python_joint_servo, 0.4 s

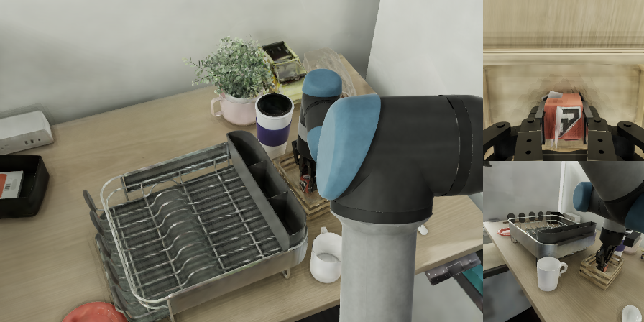R joints -203 -55 97 -132 -90 62, 637 -121 31, 0 0 -100, -100 -10 0, 27. Camera -48 353 972, 63 -28 -73, -40 -92 0
arm.servo_j([-3.539, -0.959, 1.692, -2.298, -1.566, 1.075])
arm.gripper.move(0.027)

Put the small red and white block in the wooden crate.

arm.servo_j([-3.540, -0.957, 1.695, -2.306, -1.566, 1.073])
arm.gripper.move(0.044)
